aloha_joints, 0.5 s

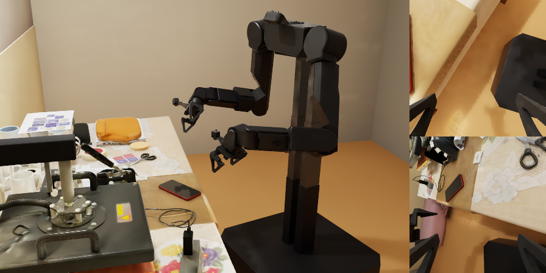R joints 7 14 -12 -107 -60 -4 68, 476 -231 144, 58 57 -58, -1 -71 -70, 99. L joints 18 -22 -29 89 31 -46 -71, 484 98 76, 13 -40 -91, -96 -29 0, 100. Torso joints 40. Base. Camera 1304 1524 798, -43 -83 -34, -89 46 0
[0.307, -0.385, -0.509, 1.548, 0.549, -0.811, -1.236, 1.00, 0.120, 0.248, -0.203, -1.865, -1.055, -0.078, 1.191, 0.99, 0.040, 0.000, 0.000, 0.000]

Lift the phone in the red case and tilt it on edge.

[0.307, -0.384, -0.508, 1.548, 0.549, -0.811, -1.237, 0.99, 0.120, 0.248, -0.204, -1.865, -1.055, -0.078, 1.191, 0.99, 0.040, 0.025, -0.003, 0.006]
